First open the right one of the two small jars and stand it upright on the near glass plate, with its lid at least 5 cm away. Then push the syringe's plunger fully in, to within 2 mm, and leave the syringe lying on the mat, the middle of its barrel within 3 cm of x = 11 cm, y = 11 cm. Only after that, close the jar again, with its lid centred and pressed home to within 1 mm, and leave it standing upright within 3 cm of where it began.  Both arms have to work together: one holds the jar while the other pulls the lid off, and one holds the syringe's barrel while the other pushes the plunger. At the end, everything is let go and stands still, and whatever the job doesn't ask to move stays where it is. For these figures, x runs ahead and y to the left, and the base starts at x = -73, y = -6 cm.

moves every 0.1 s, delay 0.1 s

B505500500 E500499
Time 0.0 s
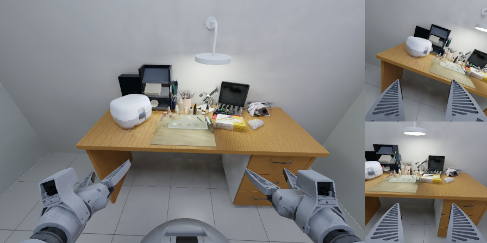C534 R578605331501540592600495501119e553557171 L443602331498539592595472514119e461558170 E500533

B510499499
B515499498
B519498498
B521498499
B522497498
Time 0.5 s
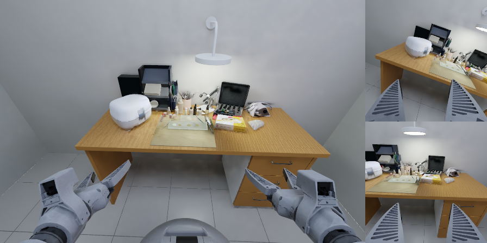C535 R573608332500540592600495502119e550561172 L438606332497540592595472515119e458562171 E500533

B522497498
B522497497
B522496498
B522496497
B522496497
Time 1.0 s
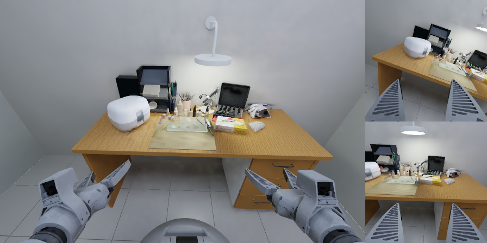C535 R575609332501540592600495500119e550562172 L440606333498539592595472514119e458562172 E500533

B523496497
B523497498
B523497498
B523497498
B522497498
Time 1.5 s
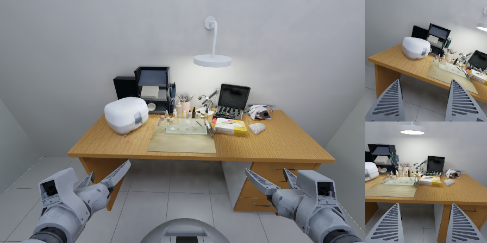C535 R575609332501540592600495501119e551562172 L440606331497539592595472515119e459562170 E500533

B522496497
B522496497
B522496497
B523496498
B523497498
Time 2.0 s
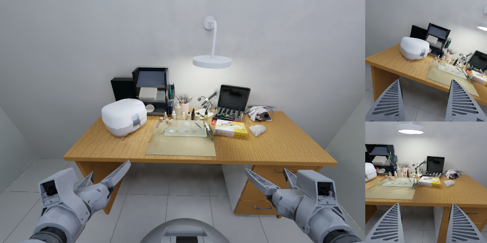C533 R575605334500540592600495502119e553557174 L440602333496539592595472516119e460558172 E500533

B523497498
B523497497
B522496497
B522496498
B522496498
